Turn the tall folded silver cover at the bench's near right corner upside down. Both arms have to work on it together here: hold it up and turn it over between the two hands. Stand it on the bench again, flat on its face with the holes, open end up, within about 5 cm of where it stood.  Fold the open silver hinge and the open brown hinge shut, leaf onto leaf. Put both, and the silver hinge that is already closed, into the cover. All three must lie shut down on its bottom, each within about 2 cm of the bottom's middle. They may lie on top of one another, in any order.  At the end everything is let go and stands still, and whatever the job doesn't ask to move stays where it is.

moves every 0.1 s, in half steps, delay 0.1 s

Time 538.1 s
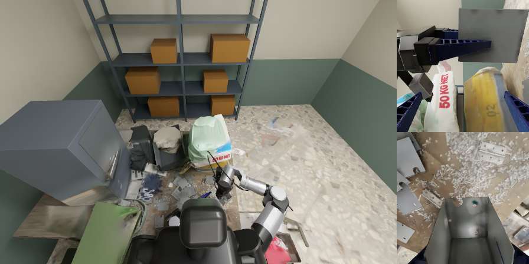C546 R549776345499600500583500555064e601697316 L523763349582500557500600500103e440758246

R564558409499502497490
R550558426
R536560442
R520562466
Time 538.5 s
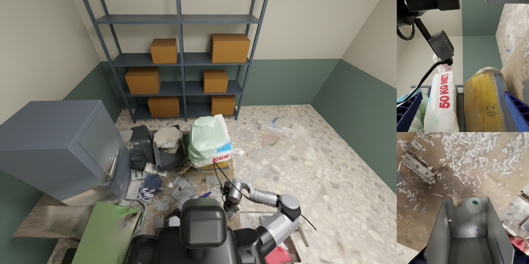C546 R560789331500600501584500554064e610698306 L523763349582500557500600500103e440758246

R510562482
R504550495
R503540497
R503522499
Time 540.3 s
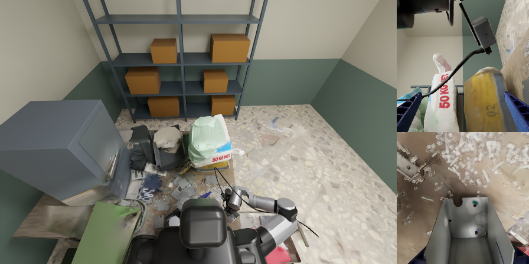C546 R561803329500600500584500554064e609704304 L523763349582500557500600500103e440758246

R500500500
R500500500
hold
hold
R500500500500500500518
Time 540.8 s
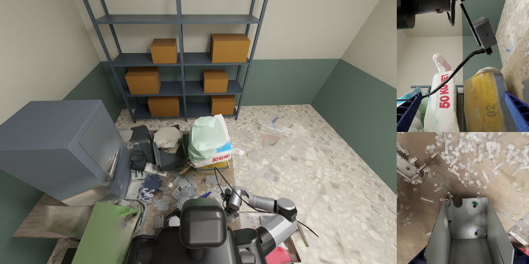C546 R561803329500600500584500554064e609705304 L523763349582500557500600500103e440758246

R500500500500500500518
R500500500500500500514
hold
hold
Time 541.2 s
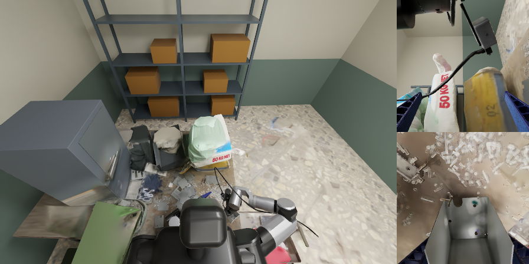C546 R561803329500600500584500554081e609705304 L523763349582500557500600500103e440758246

hold
L479500518500494500500e497500503
L424498565502476501500e494502506
L347494618504452501500e491502510
L280488642507436504500e488502511
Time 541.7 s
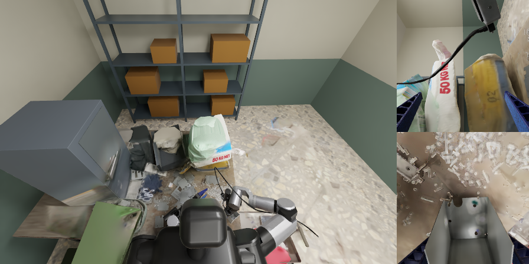C546 R561803329500600500584500554081e609705304 L508762361571499570500600501103e439758247

L232476635509426503500e485502512
L211464609510424501500e486502510
L226458572510430501500e486500510
L275458537510444501500e489500507
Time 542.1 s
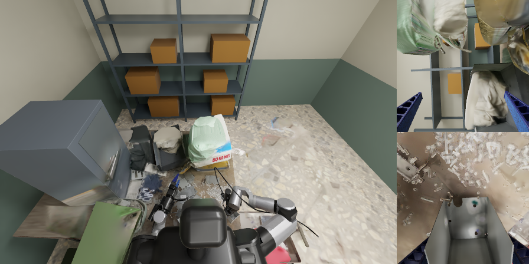C546 R561803329500600500584500554081e609705304 L453756384526495596496600507103e437758248

L358472514506466500500e494500504
L442488504502486501500e497500503
L489496503
L500496500
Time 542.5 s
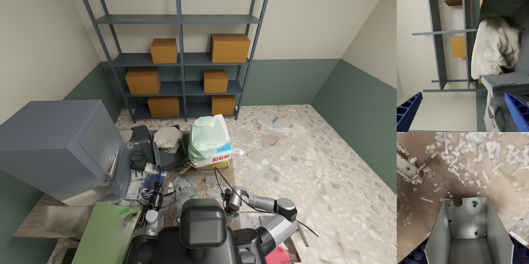C546 R561803329500600500584500554081e609705304 L435753386511492599495600508103e436758249

hold
hold
hold
hold
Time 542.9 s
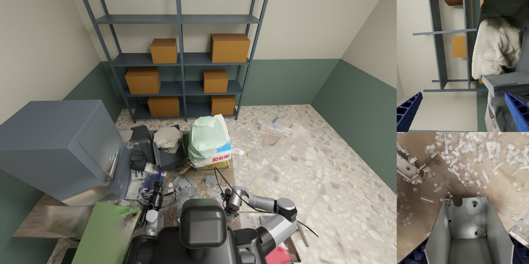C546 R561803329500600500584500554081e609704304 L435752386512492599495600508103e436758249

R496474505
R492450510
R491424522
R488414523
R472432520503514499484
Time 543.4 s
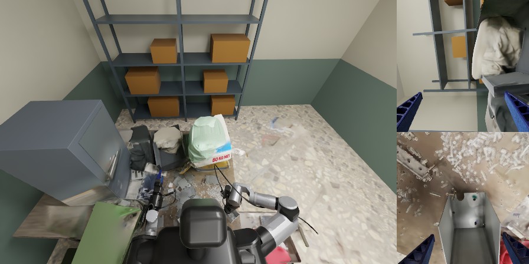C546 R559789332500600499585500553081e609700306 L435752386512492599495600509103e436758249

R460456514502528501484
R431486505501548503491
R415506503502566501500
R412520498500566500500e445566539
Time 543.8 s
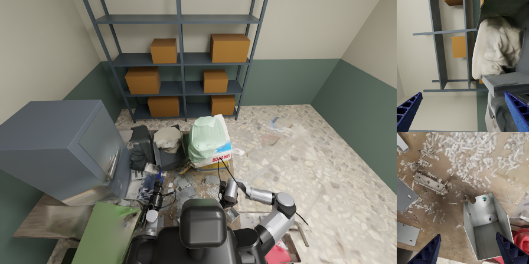C546 R546785333499600500598500520066e603703312 L435752386512492599495600509103e436758249

R420526499500562500500e446564531
R435546498500546500500
R456562500500530500500
R476578496498514499500
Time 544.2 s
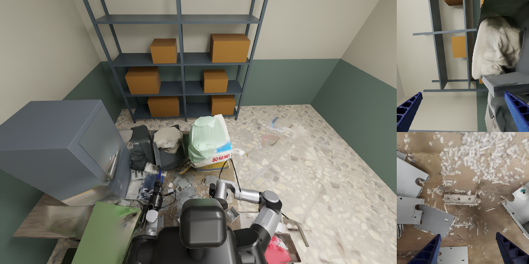C546 R532794333500600501599500485066e594714317 L435752386512492599495600508103e436758249

R485586499
R494572498
R497550497
R500524500
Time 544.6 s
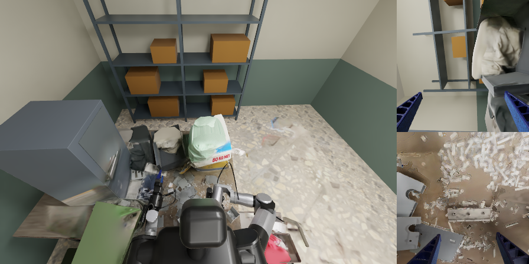C546 R530808333500600500599500483066e590721316 L435752386512492599495600508103e436758249

R501508498
hold
hold
R504506501500502500500
R503510503
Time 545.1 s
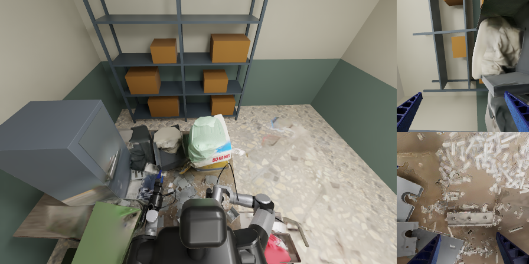C546 R530809333500600500599500483066e589722316 L435752386512492599495600508103e436758249

R505510504500504500500
R503508503
R502510501
R502512501
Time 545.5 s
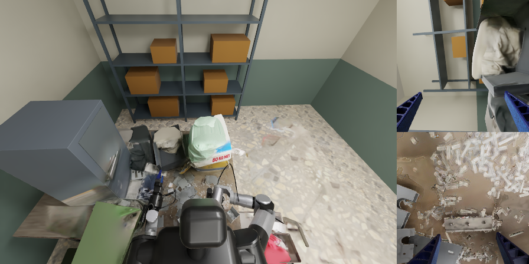C546 R531811334500600500598500481066e589723315 L435752386512492599495600508103e436758249

R501512498
R501508498
R498506499
R498506499
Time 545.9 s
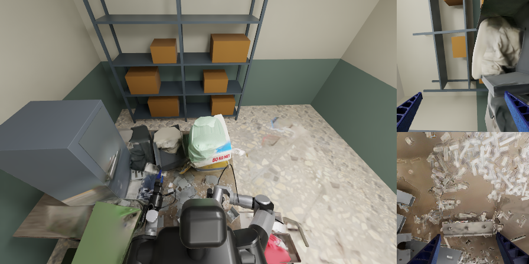C546 R531813334500600500598500481066e589723315 L435752386512492599495600508103e436758249

R500506500
R501506498
R501504498
R500500500
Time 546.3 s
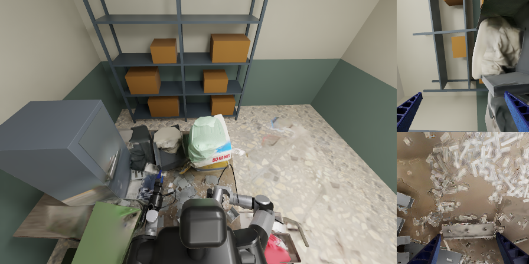C546 R531813334500600500598500481066e589724315 L435752386512492599495600508103e436758249

hold
R500498500
R500496500
hold
R500500500500500500478
R502502501500500500478
R502502501500500500488
R500502500500500500488
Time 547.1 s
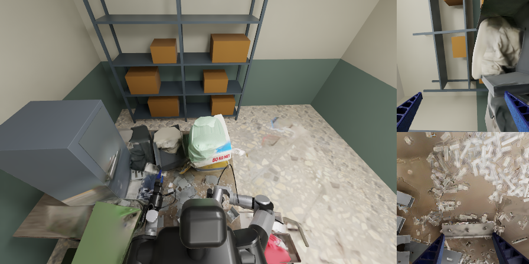C546 R531813334500600500598500482057e589723315 L435752386512492599495600508103e436758249

R500502500500500500488
hold
R500474500
R500448500
R509414505499510497490
R518394504496518494490
R530392510493528489490
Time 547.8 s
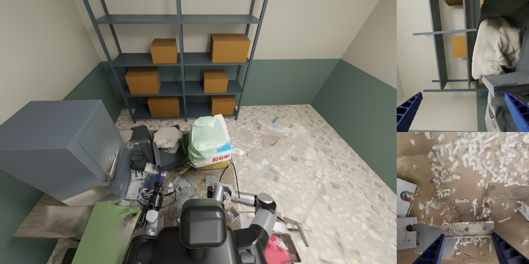C546 R533798333502600497597497474057e591717317 L435752386512492599495600508103e436758249

R537402508490536486490
R554434509485550480490
R566460509482560477490
R570484506480562477490
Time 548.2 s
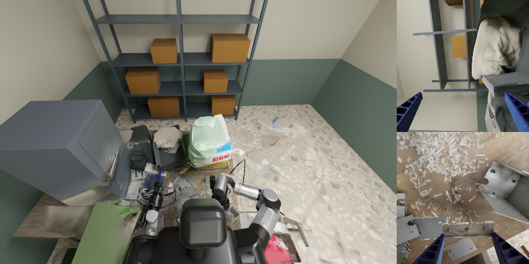C546 R544784334512598483580480444057e593709319 L435752386512492599495600508103e436758249

R563494508482558479490e506468506
R547498505484542484490e504464508
R535498507491528489490
R515500501496514494490
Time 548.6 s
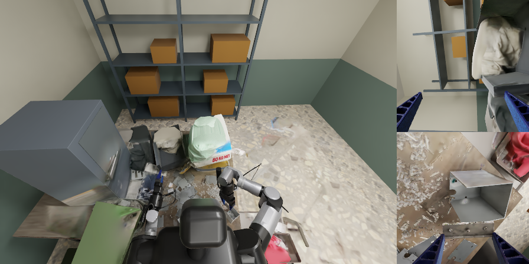C546 R554783335515594468556465425057e594705320 L435752386512492599495600508103e436758249

R506500500
hold
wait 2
R506520496501498498490
R513542492504498495490
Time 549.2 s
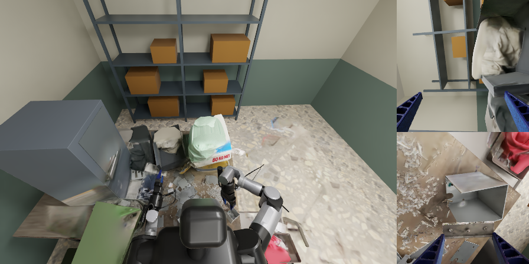C546 R555784335516593468554464424057e594705320 L435752386512492599495600508103e436758249

R521562486504498493490
R524572485504498493490e503514492
R522568484502498494490e502512494
R521558486
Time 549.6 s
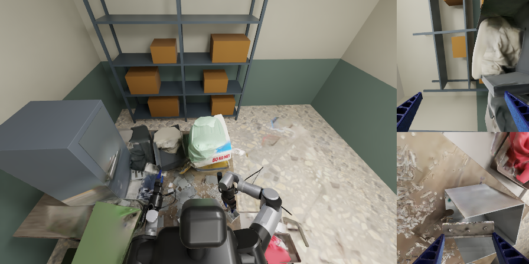C546 R560797332521593471553464424057e595709318 L435752386512492599495600508103e436758249

R513550485501498498490
R511548485
R507540485
R508534488
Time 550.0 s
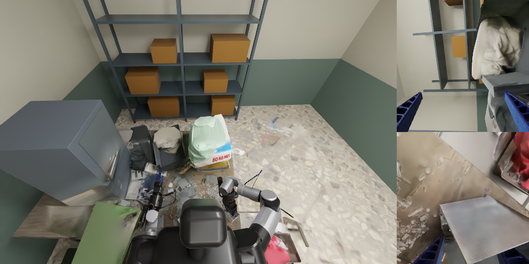C546 R562807330522593471554464424057e594712317 L435752386512492599495600508103e436758249

R501518496500500500514
R496506505500500500509
R496500507502500501506
R499498504
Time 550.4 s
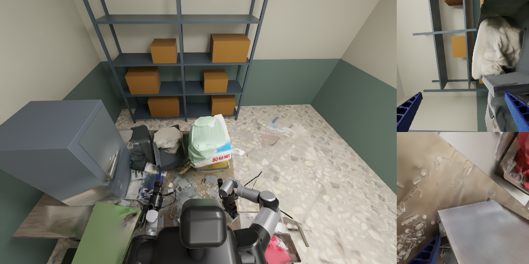C546 R562809330522593471554464424066e594714317 L435752386512492599495600508103e436758249

hold
hold
hold
R495480509
R487460515
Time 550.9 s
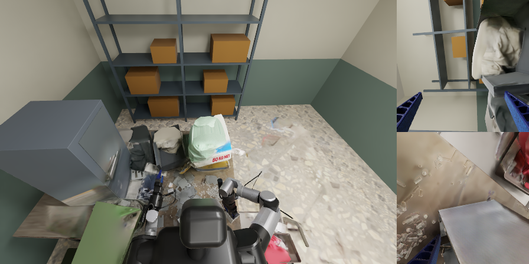C546 R562808330522593471554464424066e593713318 L435752386512492599495600508103e436758249

R473450531
R463450542
R448454561
R440458573
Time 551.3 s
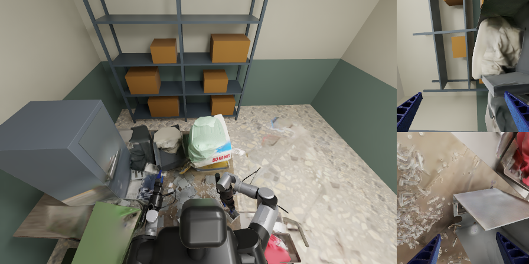C546 R555798338522593472554464424066e588710322 L435752386512492599495600508103e436758249

R439470575509492499460
R445482570518484497460
R444500574534468494463
R440512581547456492482e455482521
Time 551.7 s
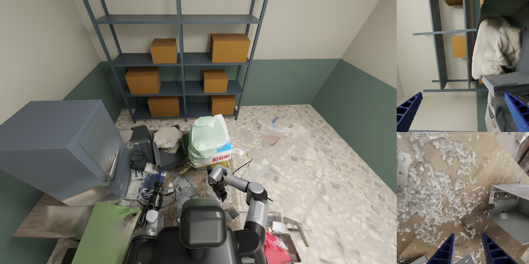C546 R543794354527596488562473426023e576708329 L435752386512492599495600508103e436758249

R430514578551448492493e455488517
R434514579552448490500
R431516576549448491500
R433516577549448491500
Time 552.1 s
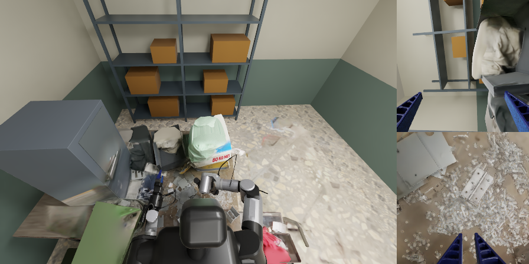C546 R529797372529589536585494447016e567708332 L435752386512492599495600508103e436758249

R436522572543456491500
R443530565534464492500
R453538558520480496500e453544489
R462546551508492496500e448546485
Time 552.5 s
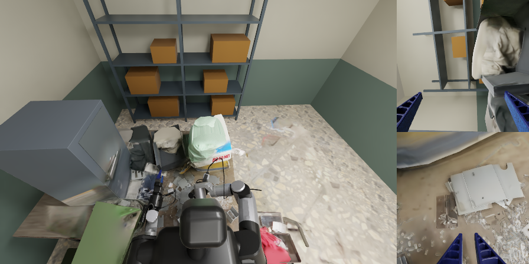C546 R517801386520576562595500470016e559713331 L435752386512492599495600508103e436758249

R471538537
R480526527
R493514515
R499506504
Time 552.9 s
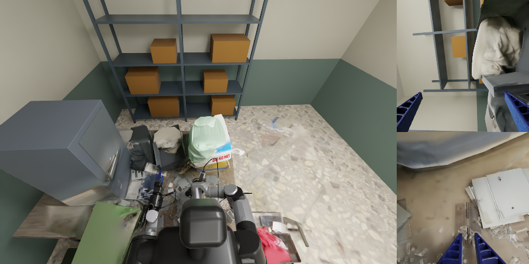C546 R511808393519574564596500472016e551719329 L435752386512492599495600508103e436758249

hold
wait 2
R501504503
R502506507
R504506508500502500500
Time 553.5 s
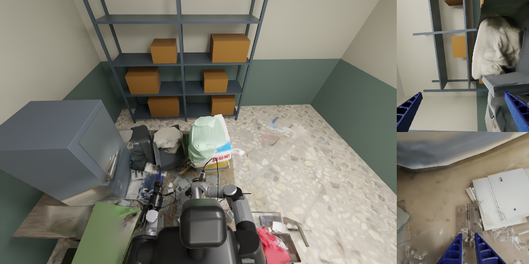C546 R512808394519574564596500471016e550719329 L435752386512492599495600508103e436758249

R504506508
R504506508
R504508508
R504508508499502502500
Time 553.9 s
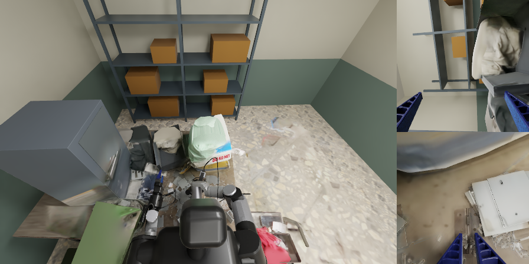C546 R513809395520574564596500471016e549720329 L435752386512492599495600508103e436758249

R504506508
R503508505
R500512500
R499508497
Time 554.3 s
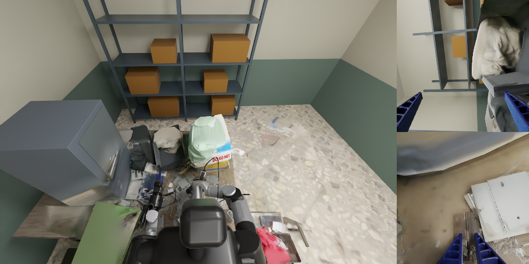C546 R513811396520575564595501470016e549720328 L435752386512492599495600508103e436758249

R500504500
R500504500
R500506500
R500506500
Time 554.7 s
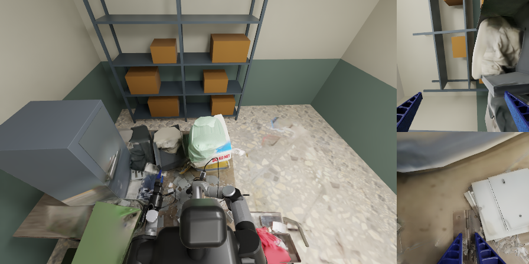C546 R513812396520575564595501470016e548721328 L435752386512492599495600508103e436758249

R500504500
R501506498
R501508498
R500500500
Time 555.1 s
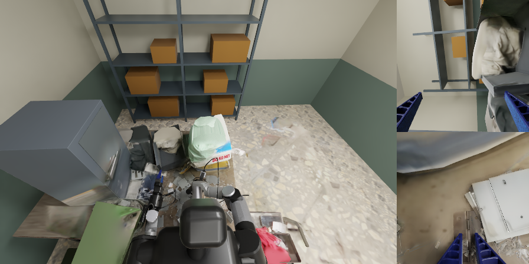C546 R513812397520574564595501470016e548721328 L435752386512492599495600508103e436758249

R500500500
hold
hold
R500502500500500500483
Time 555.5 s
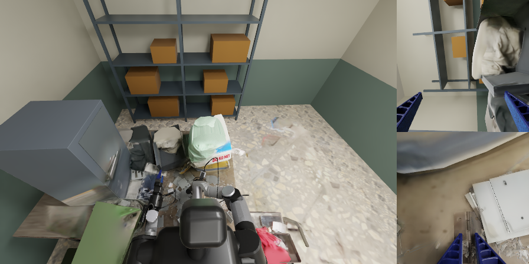C546 R513812397520574564595501470016e548721328 L435752386512492599495600508103e436758249

R500502500500500500483
R499502497500500500495
hold
hold
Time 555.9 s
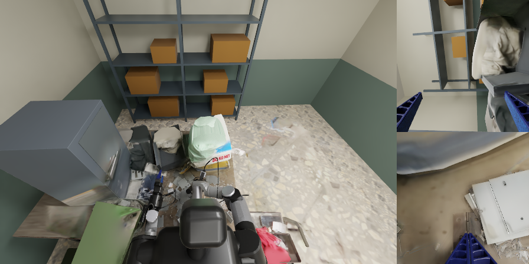C546 R513812397520574564595501470003e548721328 L435752386512492599495600508103e436758249

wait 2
R499498497
R499494497
R499490502
R498488506
R492488510
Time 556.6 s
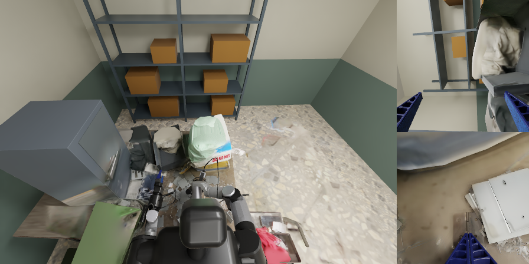C546 R512812396520575563595500470003e547721328 L435752386512492599495600508103e436758249

R485488514
R478488516
R475488517
R475486511
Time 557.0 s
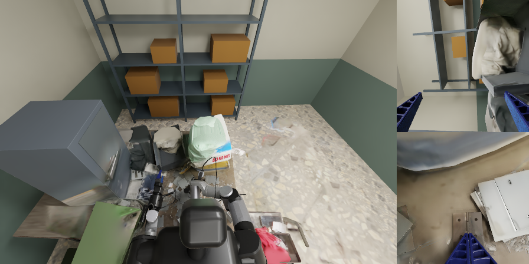C546 R508811397520575563595500470003e544721328 L435752386512492599495600508103e436758249

R480486502
R491488503
R498492506
R502494507
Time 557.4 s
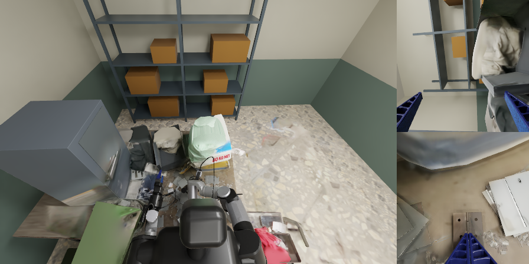C546 R505810397520575564595501470003e541721327 L435752386512492599495600508103e436758249

R503494505
R503494505
R503496505
R503498503
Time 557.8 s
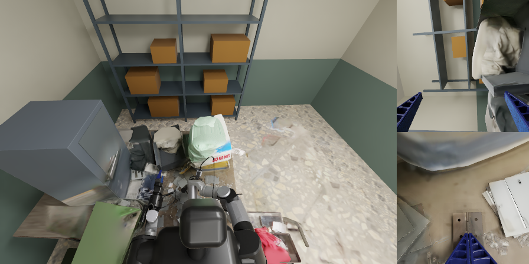C546 R505810397520575564595501470003e541720327 L435752386512492599495600508103e436758249

hold
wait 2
R504480489500490500498
R508462477500480500498
R511432455500462500498
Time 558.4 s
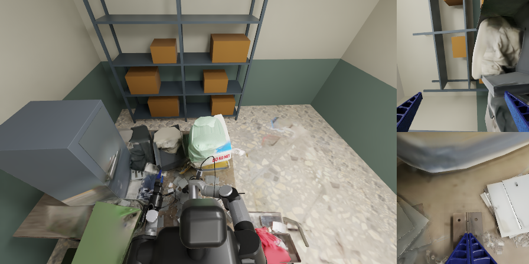C546 R507805396516574565597501476003e550716329 L435752386512492599495600508103e436758249

R509412434500448500498
R515398423500442500498
R513394416498438499498e636424484
R512394418500438500498e629424467
